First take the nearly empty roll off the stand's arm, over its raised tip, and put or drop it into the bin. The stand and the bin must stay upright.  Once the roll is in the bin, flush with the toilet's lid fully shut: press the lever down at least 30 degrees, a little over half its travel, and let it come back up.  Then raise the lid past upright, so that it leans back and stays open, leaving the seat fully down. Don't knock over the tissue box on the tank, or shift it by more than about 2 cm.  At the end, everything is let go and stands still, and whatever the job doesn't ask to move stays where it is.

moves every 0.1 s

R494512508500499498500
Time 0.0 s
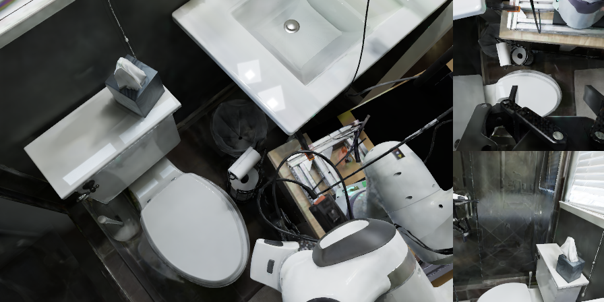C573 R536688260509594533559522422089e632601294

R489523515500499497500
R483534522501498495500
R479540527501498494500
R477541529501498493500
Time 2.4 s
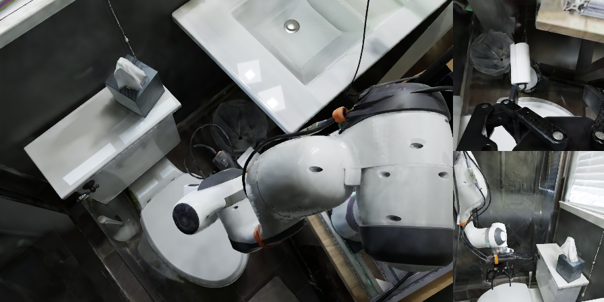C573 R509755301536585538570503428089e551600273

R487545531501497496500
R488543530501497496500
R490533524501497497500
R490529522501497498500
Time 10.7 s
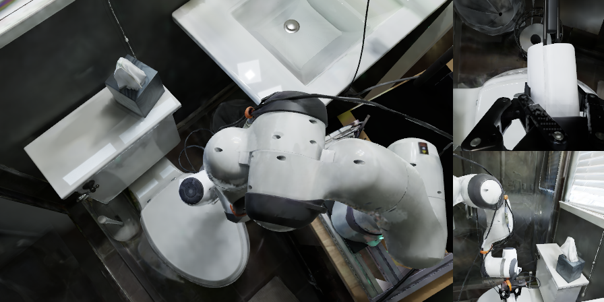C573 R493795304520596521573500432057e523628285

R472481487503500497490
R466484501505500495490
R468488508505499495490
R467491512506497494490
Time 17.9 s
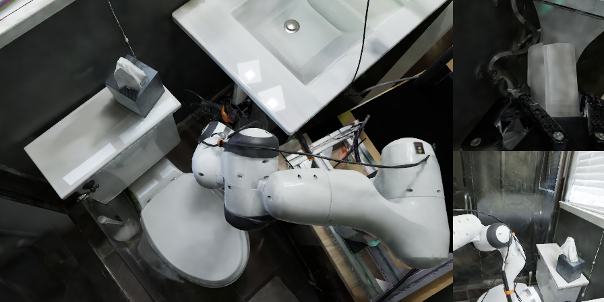C573 R513798397541525588591478464057e512678287

R504505497499502502490
R503503498
hold
hold
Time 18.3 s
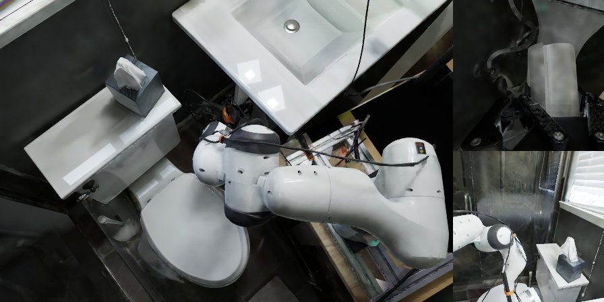C573 R514800397542526587590479463057e512678289

R500498499
R499498498
R500498498
R501498499
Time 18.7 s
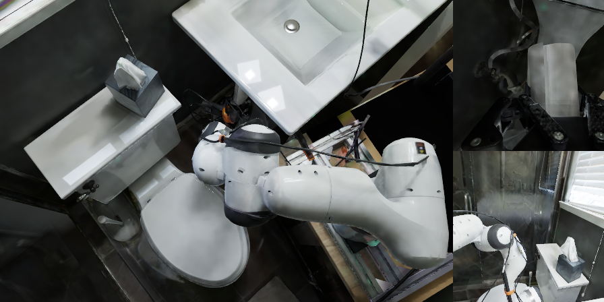C573 R513800397542526587591480463057e512678289

R502498499
R503499499
R503499499
R502499499
hold
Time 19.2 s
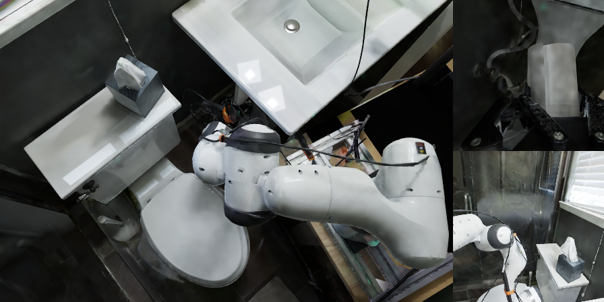C573 R514799396542526587590480462057e512678289

hold
hold
R499500500500500500532
R499501500500500500532
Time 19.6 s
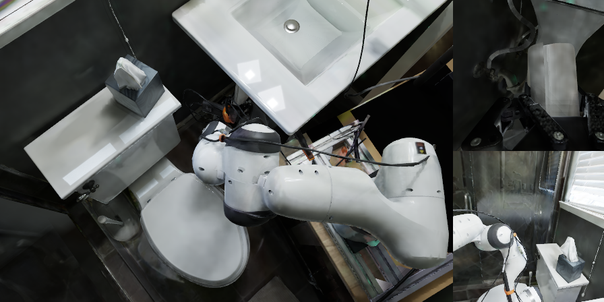C573 R514799396542526587590480462061e512677289

R500501500500500500532
R500501500500500500524
R500501500500500500515
R500501500500500500506
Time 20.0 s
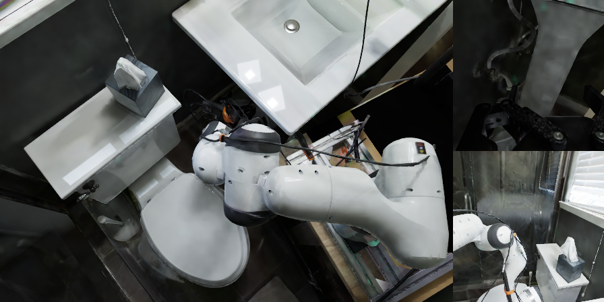C573 R514799396542526587590480462089e512677289

hold
hold
hold
hold
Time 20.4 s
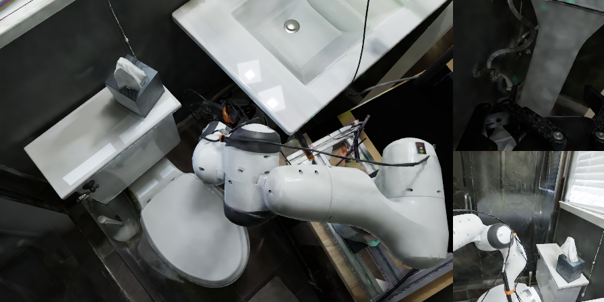C573 R514799396542526587590480462089e512677289

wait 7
R493498487498501502500
R486496474496502504500
R479493462494503506500
R484491467494504505500
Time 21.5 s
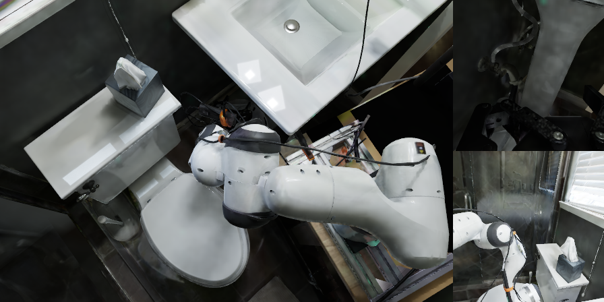C573 R510800391541530586591482463089e512674288

R485488464494504505500
R487487462493505505500
R486487457492505505500
R491488466493505504500
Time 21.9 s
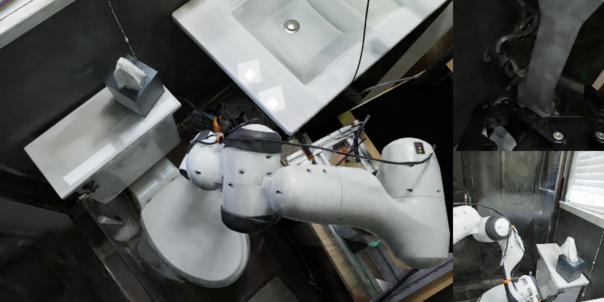C573 R503798380542538583591485461089e511667285

R490487465493504504500
R490487463492505504500
R487488458491505505500
R491489466493504504500
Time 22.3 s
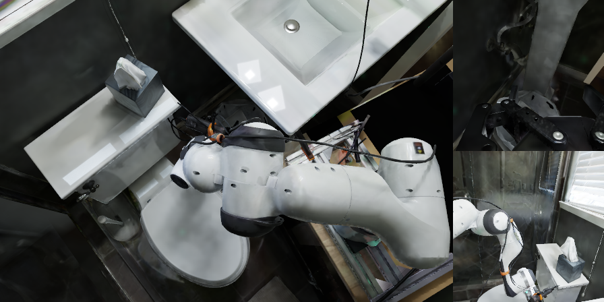C573 R498796370542545579590487459089e512660284

R489488465493504504500
R489488463493504504500
R487488458492505505500
R491489467493504504500
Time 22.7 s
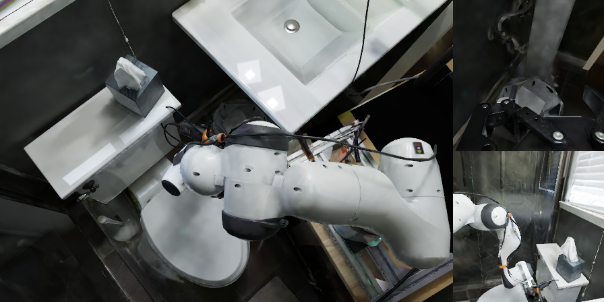C573 R493794360541552575590489458089e512654282

R490488466493504504500
R490488464493504504500
R487488459492505505500
R491490468493504503500
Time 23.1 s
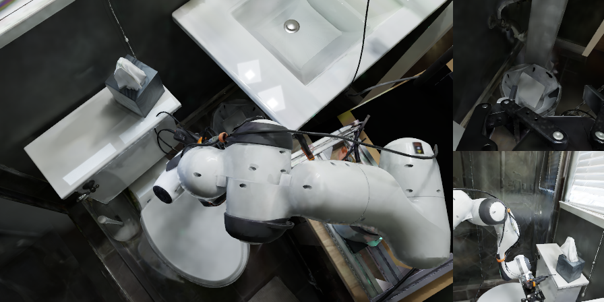C573 R488792349540559570589492456089e514649281

R490489467493504503500
R490489465493504504500
R488489460492505504500
R492490468494504503500
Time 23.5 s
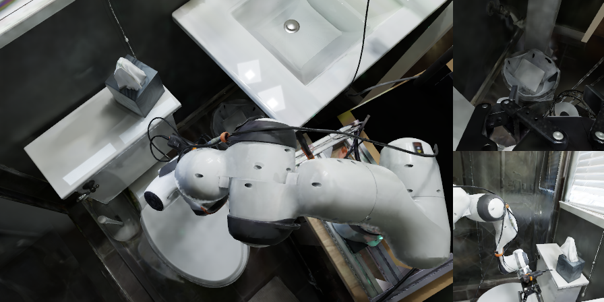C573 R483791341539565565589493454089e515645280

R491489467494504503500
R490489466493504504500
R488488461492504504500
R492490469494503503500
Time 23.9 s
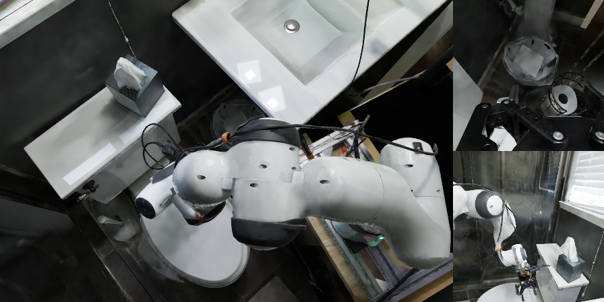C573 R478789330537571560588495452089e516641279

R491489469494503503500
R489489467494503503500
R487489464493503504500
R481487463494499504500
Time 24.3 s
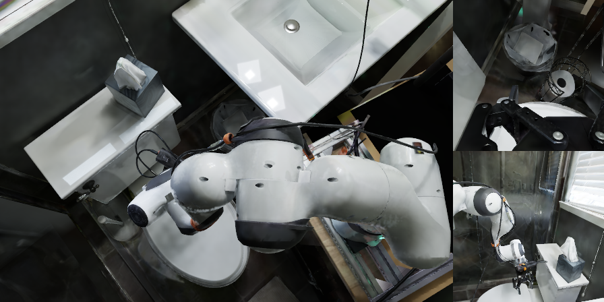C573 R472786319534577555587496451089e517638277

R477485464495495503500
R481487472497495502500
R477486476499490501500
R472484480501485500500
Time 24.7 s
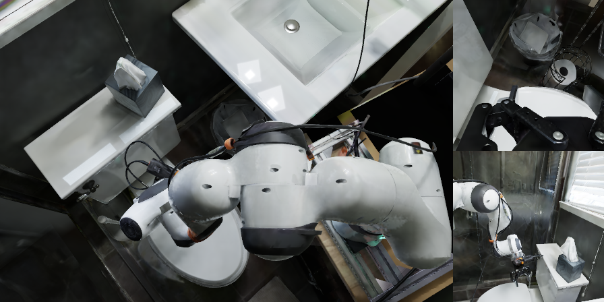C573 R465782310528579554590497457089e519635274

R465482483503479500500
R461480485505475500500
R458480486506474500500
R457480487507473500500
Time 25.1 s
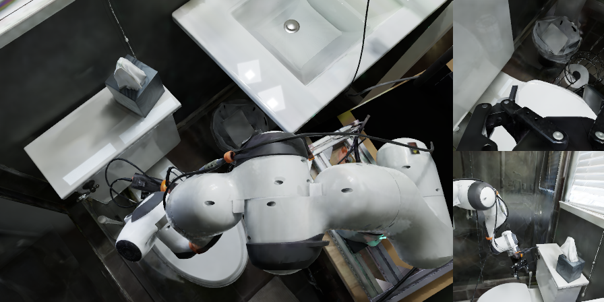C573 R455777304516578561597499476089e519633270

R455482488508474501500
R453484488508474502500
R464489492506481501500
R462492492506481502500
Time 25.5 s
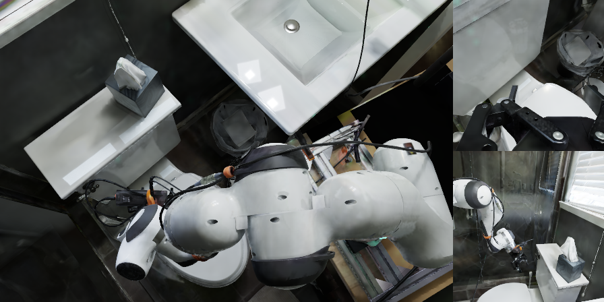C573 R443771299498573569600501501089e520633265

R458493491507480502500
R462496493507483502500
R459498490508482503500
R455500488508480503500
